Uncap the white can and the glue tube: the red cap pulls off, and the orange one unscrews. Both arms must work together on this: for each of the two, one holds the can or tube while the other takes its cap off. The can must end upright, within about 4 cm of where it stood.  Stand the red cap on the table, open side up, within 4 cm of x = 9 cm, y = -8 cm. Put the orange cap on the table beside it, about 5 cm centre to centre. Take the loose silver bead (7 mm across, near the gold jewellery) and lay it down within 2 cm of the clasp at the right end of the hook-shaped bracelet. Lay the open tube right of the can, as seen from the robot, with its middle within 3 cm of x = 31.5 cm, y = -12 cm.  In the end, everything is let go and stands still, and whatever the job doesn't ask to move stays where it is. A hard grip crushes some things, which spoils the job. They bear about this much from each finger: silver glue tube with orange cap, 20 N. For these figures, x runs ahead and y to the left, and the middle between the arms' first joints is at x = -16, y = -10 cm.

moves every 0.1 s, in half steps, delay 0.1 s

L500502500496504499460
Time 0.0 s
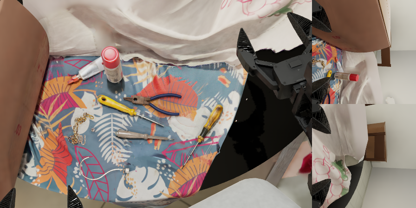C575 R548722354468524592594499533093e588718211 L447725276495525597600500505092e464672136

L502502500492506497460
L504500503486514496460e415482497
L506502503481522495460e385478500
L508502503476528496465
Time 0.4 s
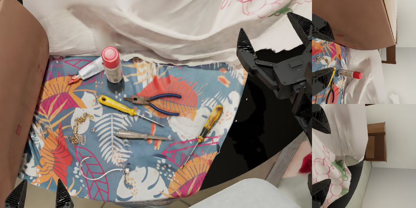C575 R548722354468524592594499533093e588718211 L448727276505535593600495496046e454671136

L504500503476528496475
L501498506478528498487
L498498510478526498500e401514539
L496502514475522504500e388520555
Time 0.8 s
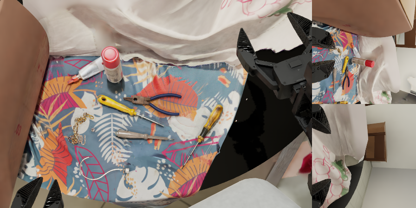C575 R548722354468524592594499533093e588718211 L450729276525551582597486479022e435672142

L493508517473520514500
L494508523475518518500
L494510527476518521500
L491512529476518521500
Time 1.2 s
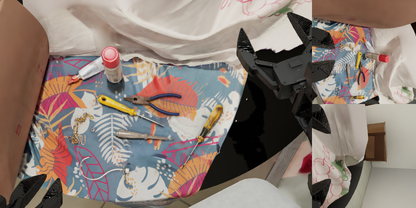C575 R548722354468524592594499533093e588718211 L450733278529570565595490470022e412676160

L494516527472516520500
L494518527472516520500e387426658
L490520523472518520500e401372660
L491526517469516519500
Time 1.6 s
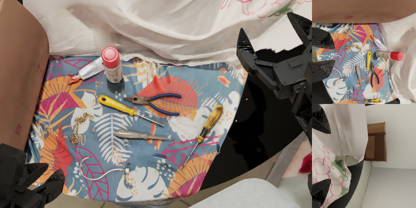C575 R548722354468524592594499533093e588718211 L450736282526585547592493461022e393663191

L490530515468516521500
L487540518470514524500
L498546522470514522500
L513552532475510516500
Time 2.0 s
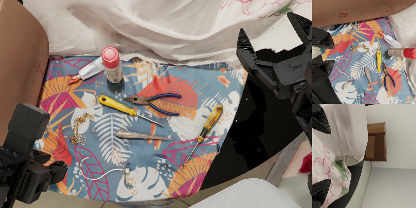C575 R548722354468524592594499533093e588718211 L450743286518595525589495454022e391632226

L523552544484504514500
L524550538486502510500
L526548539488502510500
L527550545488502510500
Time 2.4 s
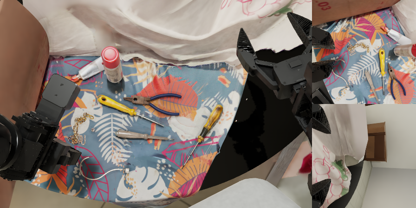C575 R548722354468524592594499533093e588718211 L455752294510598514588497453022e404627251

L529550545488502510500
L518532527493502505500
L517528523493502505500
L516530525491500505500
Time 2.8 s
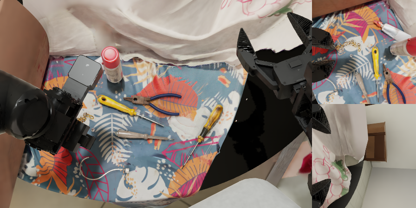C575 R548722354468524592594499533093e588718211 L459760301505600507588499453022e416630265

L520528528493500505500
L513524520495500505500
L512520516495500503500
L510516512
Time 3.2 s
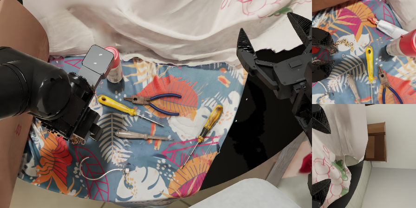C575 R548722354468524592594499533093e588718211 L462765306502600503588500453022e423634271

L507510507
L505508505498500502500
L507510507
L509510509496500501500
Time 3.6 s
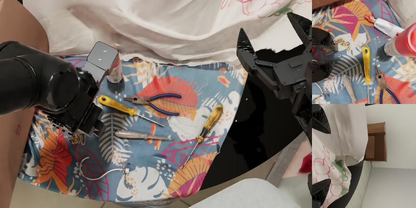C575 R548722354468524592594499533093e588718211 L463767307501600503588501453022e427636273

L507510507
L507510509
L506506503
L504502501e498512500
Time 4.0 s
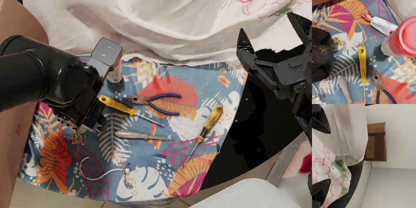C575 R548722354468524592594499533093e588718211 L464768309500600501588500453022e429637275

Le496510499
hold
hold
hold
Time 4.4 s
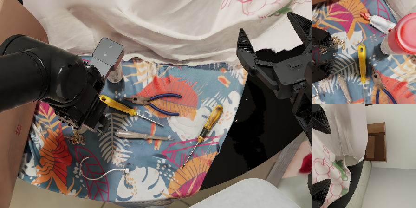C575 R548722354468524592594499533093e588718211 L464768309501600501588500453022e429638275

hold
L499506496
L497508491
L498512489
L498514489
L497510491
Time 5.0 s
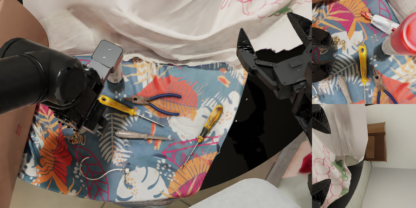C575 R548722354468524592594499533093e588718211 L464770308501600501588500453022e428639275

L499510496
L500514498e496522499
L500514498e494522499
L502510498
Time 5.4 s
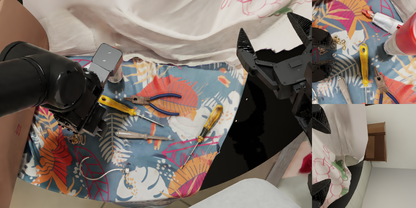C575 R548722354468524592594499533093e588718211 L463772307500600501588500453022e427642275

L502508500
L502508500
L502508500
L502508500
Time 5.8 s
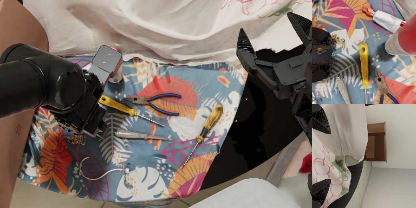C575 R548722354468524592594499533093e588718211 L463774307500600501588500453022e427643274

L502508500
L500500500
hold
L500498500
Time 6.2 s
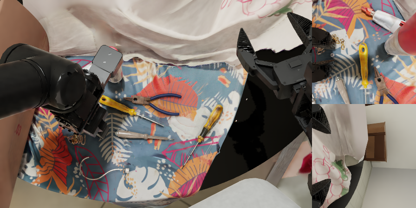C575 R548722354468524592594499533093e588718211 L463774307500600501588500453022e427643275

L500496498
hold
hold
hold
hold
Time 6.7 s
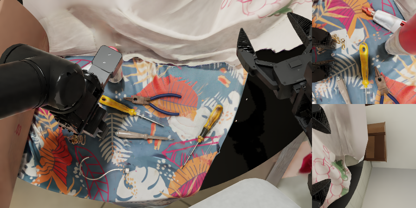C575 R548722354468524592594499533093e588718211 L463774307501600501588500453022e427643274

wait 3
L500500500500500500484
L500500500500500500484
L500500500500500500488
hold
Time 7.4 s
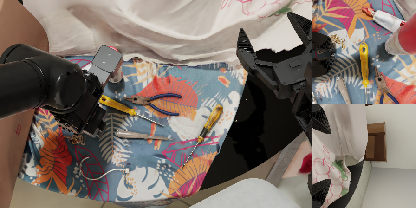C575 R548722354468524592594499533093e588718211 L463774307501600501588500453006e427643274

hold
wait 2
L500492500500496500500
L500482500500494500500
L509468495500486500500
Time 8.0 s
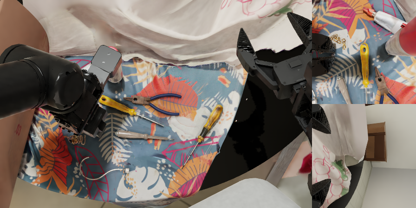C575 R548722354468524592594499533093e588718211 L463772307500600500589500455006e426642274

L518460487500478502500
L537470470500476500500
L549484457500476498500
L541492460498484498500
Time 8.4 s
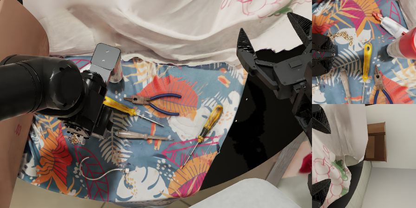C575 R548722354468524592594499533093e588718211 L469766302499600501596501472006e424640272

L541498462500486498500
L543502460500482500500
L544504454496484499500
L534504467498490498500
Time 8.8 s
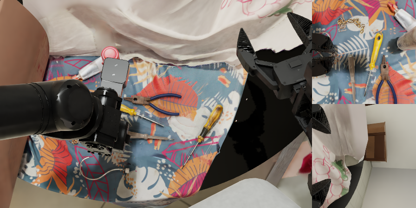C575 R548722354468524592594499533093e588718211 L476766294499600500599501484006e422641272

L526506474500492498500e494520497
L522508477500492500500
L521508481498494498500
L517508484
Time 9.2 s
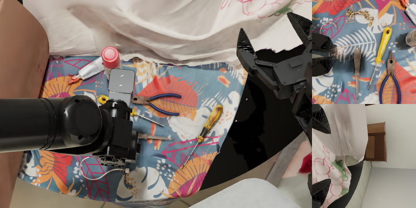C575 R548722354468524592594499533093e588718211 L480767290500600501599501490006e422644272

L514506488500496500500
L514506486
L514510488498498500500
L509514491
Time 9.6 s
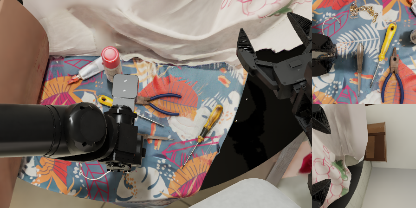C575 R548722354468524592594499533093e588718211 L483768288499600500600501492006e422646272

L505510497e496518497
L502504500e493512495
hold
hold
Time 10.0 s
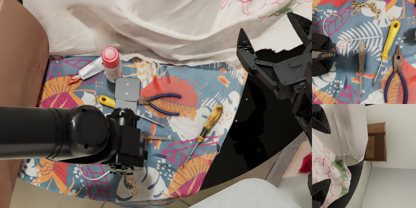C575 R548722354468524592594499533093e588718211 L483769288499600500600501492006e422648272

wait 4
L500508500
L498514500
L500514498
L500514498
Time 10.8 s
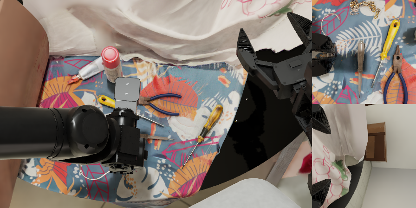C575 R548722354468524592594499533093e588718211 L483771288499600500600501493006e422649272

L500514498
L500514498
L500508498
hold
